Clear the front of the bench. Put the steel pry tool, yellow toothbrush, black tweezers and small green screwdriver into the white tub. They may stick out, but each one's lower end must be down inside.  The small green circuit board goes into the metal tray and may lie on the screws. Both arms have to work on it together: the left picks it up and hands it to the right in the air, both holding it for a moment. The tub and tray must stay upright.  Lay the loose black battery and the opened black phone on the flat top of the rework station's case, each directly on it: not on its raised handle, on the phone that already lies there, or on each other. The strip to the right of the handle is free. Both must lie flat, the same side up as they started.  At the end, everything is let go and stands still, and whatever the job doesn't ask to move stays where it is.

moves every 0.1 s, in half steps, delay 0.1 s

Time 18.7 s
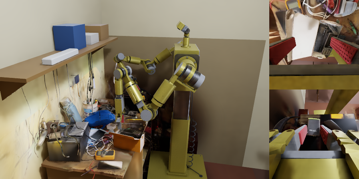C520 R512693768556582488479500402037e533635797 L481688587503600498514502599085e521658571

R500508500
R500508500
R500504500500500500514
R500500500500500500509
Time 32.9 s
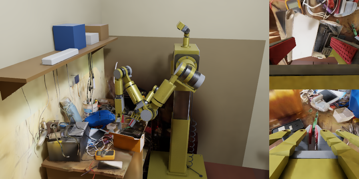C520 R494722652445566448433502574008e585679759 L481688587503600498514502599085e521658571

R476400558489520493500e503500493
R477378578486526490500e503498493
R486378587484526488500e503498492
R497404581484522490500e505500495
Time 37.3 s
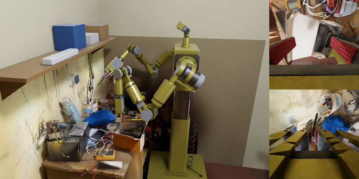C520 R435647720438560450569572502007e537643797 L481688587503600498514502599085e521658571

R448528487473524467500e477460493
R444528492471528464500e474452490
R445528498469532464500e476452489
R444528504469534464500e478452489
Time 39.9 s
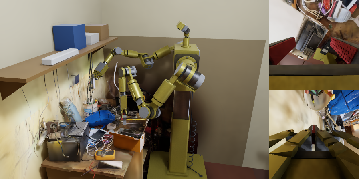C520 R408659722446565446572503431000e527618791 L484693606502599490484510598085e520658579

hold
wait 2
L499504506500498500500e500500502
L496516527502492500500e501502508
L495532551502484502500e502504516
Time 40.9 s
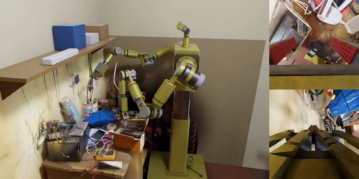C520 R408659722446565446572503431000e527618791 L482704625502600494463506593085e521660585

L510570602504468501500e509506537
L515568593502470502500e509506535
L516562587502472502500e509504533
L516550568502478502500e508504525
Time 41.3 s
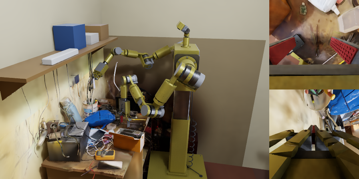C520 R408659722446565446572503431000e527618791 L484719647501600498440503580085e523661592

L514538553502484502500e506504517
L508524529502490502500e506504511
L503508510e502502502
hold
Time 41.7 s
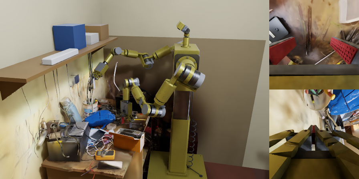C520 R408659722446565446572503431000e527618791 L486726656500600499432500573085e524662596

hold
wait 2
L501500490500504500500e501502494
L502498471500510500500e503506479
L501498467500510500500e503508475
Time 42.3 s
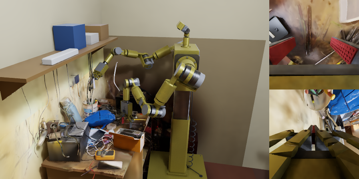C520 R408659722446565446572503431000e527618791 L486726655499600500434500575085e524662595

L500500486e501502490
hold
hold
hold
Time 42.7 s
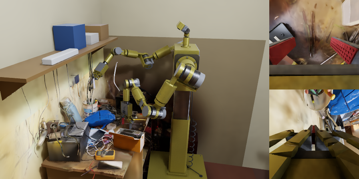C520 R408659722446565446572503431000e527618791 L486726652499600500436500577085e524663592

hold
L500502498500500500460
L500504498500500500460
L500504500500500500460
L500504500500500500472
L500504500500500500492
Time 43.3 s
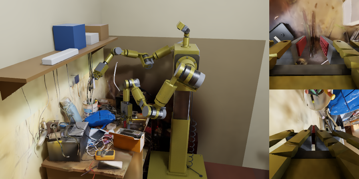C520 R408659722446565446572503431000e527618791 L486726652500600500436500577034e525663592

L502504500
L500504498
L500504498
L500504500
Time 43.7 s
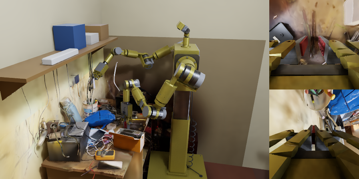C520 R408659722446565446572503431000e527618791 L487727652500600500436500577029e525663592

L500504500
L500504500
L500506500
L500506498
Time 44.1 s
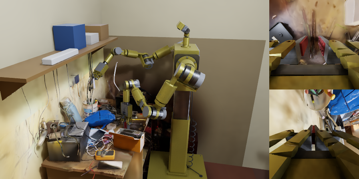C520 R408659722446565446572503431000e527618791 L487728652500600500436500577029e525664592

L500504498
L500504500e507504507
L500506500e507504509
L502506502
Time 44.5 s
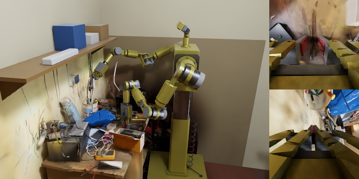C520 R408659722446565446572503431000e527618791 L486729652499600500436500577029e526664592

L500504500
hold
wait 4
L500504500
L500506502
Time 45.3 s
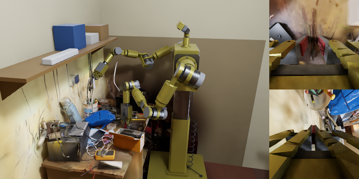C520 R408659722446565446572503431000e527618791 L487730652500600500436500577029e526665592

L500504502
L500502500
L500502500500500500495
L500502500500500500495
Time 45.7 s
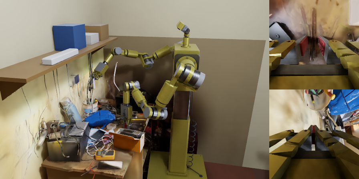C520 R408659722446565446572503431000e527618791 L486731652500600500436500577029e526665592

L500500500500500500495
L500500500500500500492
L500500500500500500495
L500500500500500500492
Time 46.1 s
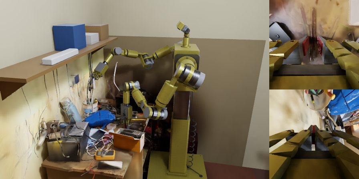C520 R408659722446565446572503431000e527618791 L486731652500600500436500577020e527665592

L500500500500500500492
L500500500500500500495
L500500500500500500494
L500500500500500500495
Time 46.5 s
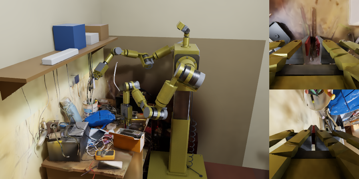C520 R408659722446565446572503431000e527618791 L486731652500600500436500577015e527665592

L500500500500500500495
L500494500500500500506
L500488500
L500480500
L498474500
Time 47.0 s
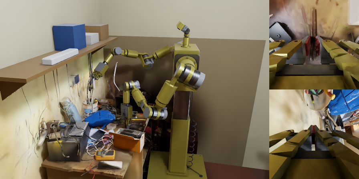C520 R408659722446565446572503431000e527618791 L487729652500600499436500577015e526664592

L498472502
L498472502
L498480502
L498480500
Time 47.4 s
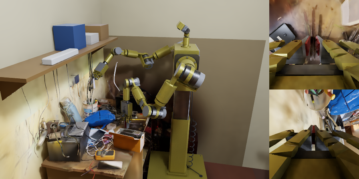C520 R408659722446565446572503431000e527618791 L487724652500600499436500577015e525663593

L500474500
L500472502
L498472502
L498476500
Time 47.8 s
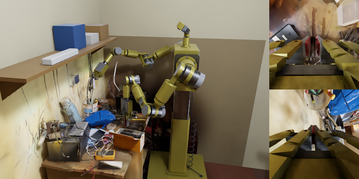C520 R408659722446565446572503431000e527618791 L487719652500600499436500577015e524662594

L498488500
Le492492497
Le493494497
hold
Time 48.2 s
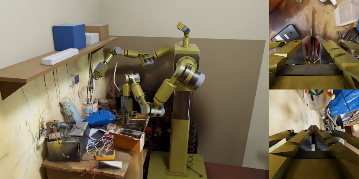C520 R408659722446565446572503431000e527618791 L487716652500600500436500577015e522660595

hold
hold
L494496501500494500500e496496503
L476484499502478498500e491488507
L455468498506458497500e484480512
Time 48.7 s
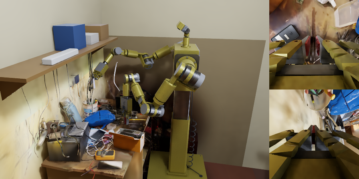C520 R408659722446565446572503431000e527618791 L486716652500600499435500576015e522660594

L439452501509442495500e478472517
L434442505513432490500e475464522
L436436507516424486500e475462524
L445434512518422481500e477460525
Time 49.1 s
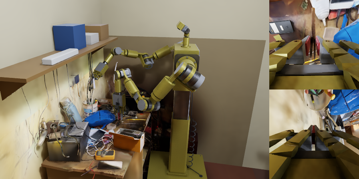C520 R408659722446565446572503431000e527618791 L473705652504600509406501535015e517653599

L454432521519424477500e480458527
L465434525519430475500e482458527
L476440528519438475500e485462524
L484448527515452476500e489468522
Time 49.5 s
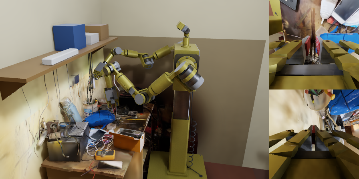C520 R408659722446565446572503431000e527618791 L464691656512596527404517480015e513644604

L491460523511466480500e490472518
L496476515508480489500e497488508
L501492506503494495500e501498504
hold
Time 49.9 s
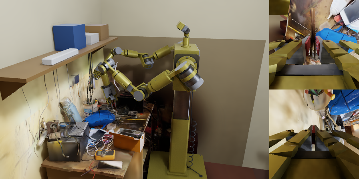C520 R408659722446565446572503431000e527618791 L462684660516591537413531461015e511640607

hold
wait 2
R502502500498502498500e502506502
R507504495491506495500e505516507
R515508490484512490500e508528513
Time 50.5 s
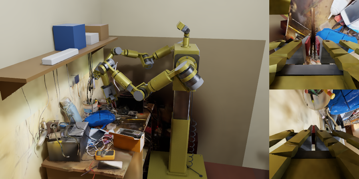C520 R408658722446565446572502430000e527618791 L462684660516591537413531461015e511640608

R525514488478516485500e513540518
R532514485473518480500e517546522
R538518484468522476500e521552523
R544516482466522476500e528556526
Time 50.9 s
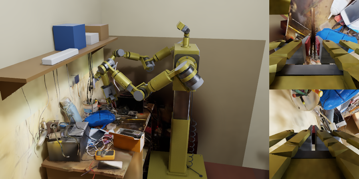C520 R412660719446561442562483424000e529626795 L462684660516591537413531461015e511640608

R548516483468520474500e530556524
R550514485470520474500e529550522
R549512487470518476500e529546522
R543510490475514479500e527540518
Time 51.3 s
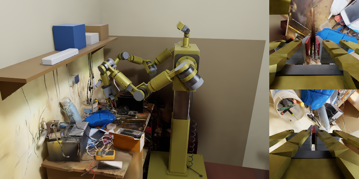C520 R422662715448556436543452423000e535637800 L462684660516591537413531461015e511640608

R531506492484510484500e520526511
R520504495491506491500e511516507
R508502499e507508503
hold
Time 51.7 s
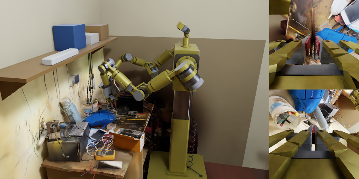C520 R429664713449553432531438428000e539643803 L462684660516591537413531461015e511640608

hold
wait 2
R507506489495500497500e502504498
R525524462488502488500e508520489
R549542430476506475500e519536479
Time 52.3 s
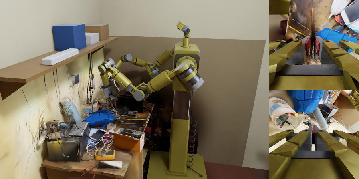C520 R431665711450553431528435430000e540645802 L462684660516591537413531461015e511640608

R569550403467508466500e528550472
R582552393464508461500e534554467
R590548392464508459500e538554466
R583536403468508460500e536548469
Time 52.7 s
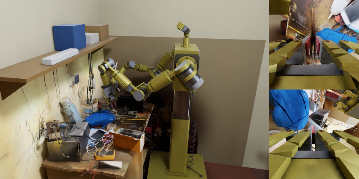C520 R445676691458546422504415448000e546654797 L462684660516591537413531461015e511640608

R568524424475506467500e531536473
R542512454483502482500e520522483
R518504483493500495500e509510495
R504500497
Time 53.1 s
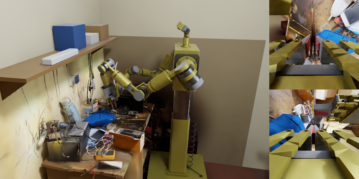C520 R457680677463540416485408463000e551661792 L463684659517592536414532460015e511640608

hold
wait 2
R502500498500500498526
R500500500500500498526
R500500500500500500521
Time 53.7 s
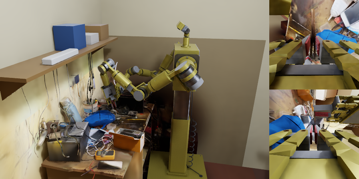C520 R457680677463540416484409463014e552662792 L463684660517592536414532460015e511640608

R502500498500500502505
hold
hold
hold
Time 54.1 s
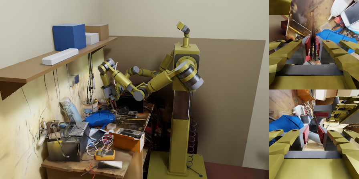C520 R457680677463540416484408463026e552662792 L463684660517592536414532460015e511640608

R499504492
R495506482
R497508478
R499510476
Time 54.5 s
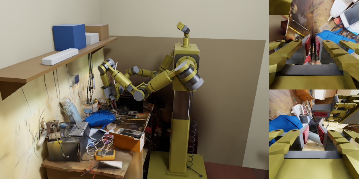C520 R456679675462539416485408464026e551661790 L463685659517592536414532459015e511640608

R499508480
R499510480e488490498
R501510480e488488500
R502514484
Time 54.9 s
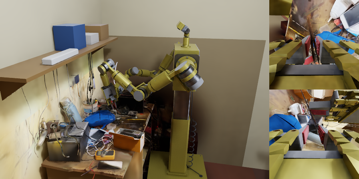C520 R454679672462539416485408464027e549660789 L463685658517592535415532459015e511640607

R504512487502498500495 L498498502
R507510489502498500495 L498498502
R507510493502500500495 L499496504
R517520492504496497492
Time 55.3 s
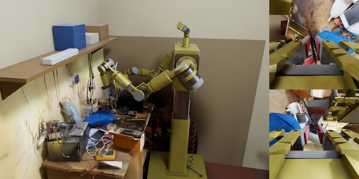C520 R453679671461538416485408465023e548659789 L463685659517592536415532459015e511640607

R508508497500498500495
R506508497502500500492 L498498502
R506510497502500500493 L498498502
R506510497502498500495 L500498502
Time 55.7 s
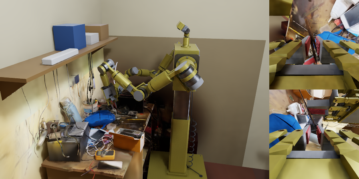C520 R453678671462538416485408465015e548659789 L463685659518592536415532459015e511640607

R516518496504496497495 L500498502
R506508501500500500495
R504506499500500500495 L498496502
R512516498504498499496
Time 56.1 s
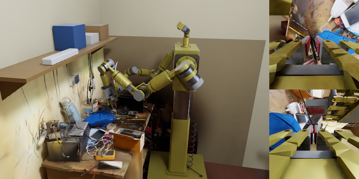C520 R453678671462538416485408465003e547658789 L463685659517592536414532460015e511640607

R514518498 L498498502
R506506499 L498498502
hold
R500502500500500500506 L500500500500500500516
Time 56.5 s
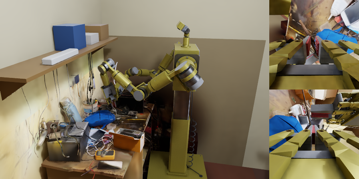C520 R455680671463540416485409462000e548658789 L463684660517591537414532461011e511639608

L500500500500500500519
L500500500500500500515
hold
hold
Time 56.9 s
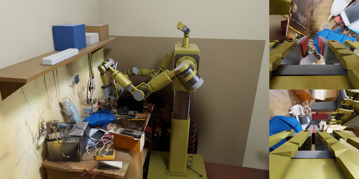C520 R455681671464540416485409463000e548658789 L463684660517591537414532461027e511639608

hold
hold
L499492496
L497486494
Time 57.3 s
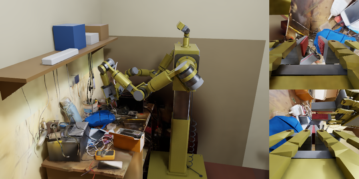C520 R455681671464540416485409463000e548658789 L463684660517591537414532461027e511639608

L495484495
L497484492e499490510
L497486494e499492510
L498488500
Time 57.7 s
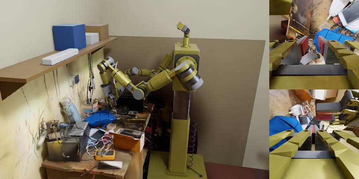C520 R455681671464540416485409463000e548658789 L462681659516591537413531461027e510637608

R501490506 L497484494
R502482512 L496476488
R502480514e495490521 L494474489
R502480514e493490521 L493474491
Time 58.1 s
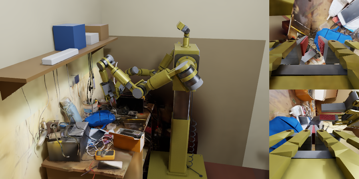C520 R456679672464541416484409463000e548658790 L461676658516591537413531462027e509635608

R501490510 L495484495
R499496504 L498496498
hold
hold
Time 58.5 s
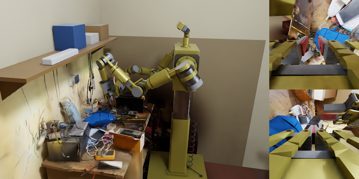C520 R456677674464541416484409463000e547657793 L461674657516591537413531462027e508633608

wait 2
R501500504500500500530 L500500500504526512500
R501500510500500500530 L500500500509552521500
R502502516500500500524 L502500500512570529500
R503500518500500500506 L500500498515584536500
R503500520 L500502498515590536500e482496442
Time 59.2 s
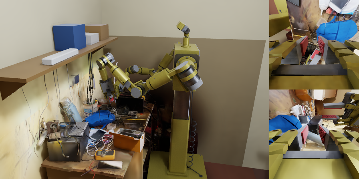C520 R456676676464541416484409463030e547657795 L461673657516591537401515506027e506633603

R503500520 L499502496513588537500e481490440
R502502512 L499500494507550521500
R500502512 L499500496509546519500
R502500514 L500500500512568529500
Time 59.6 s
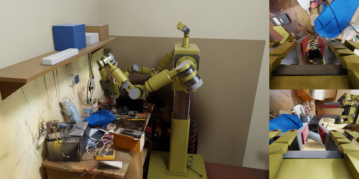C520 R456676679463541416484409463030e548657797 L461674656516592537415494552027e504632595

R502500514 L500502498509556523500
R502500512 L500500498509552521500
R502500512 L498500498509556523500
R502500512 L498500498509550521500
